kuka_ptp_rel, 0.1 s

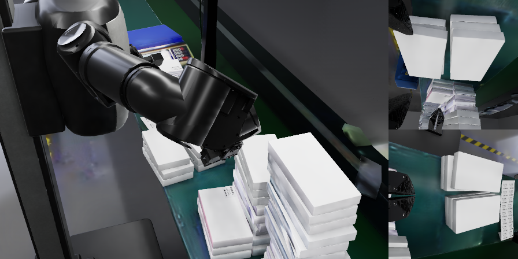R joints 58 -109 -26 -134 -37 13 22, 287 -137 157, 6 59 -81, 98 10 14, 0. L joints 48 47 26 -121 113 61 2, 204 186 144, 27 -80 -53, 14 -51 85, 92. Camera -41 -1039 926, 25 79 -57, 95 -30 0

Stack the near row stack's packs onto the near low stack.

R: PTP_REL {A1 1.57, A2 -2.75, A3 -0.26, A4 -0.56, A5 -1.57, A6 0.34, A7 -3.59}
L: GRIP(91.1)
